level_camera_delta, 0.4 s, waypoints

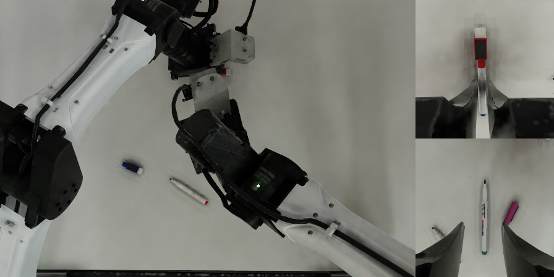R 2 653 122, -28 76 58, 92 3 40, 43. L -20 709 269, 49 87 -1, 1 -1 -100, 8. Camera 736, 0 98 18, 100 0 0

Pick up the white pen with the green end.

R501507503501501497501 L496507500502500504492
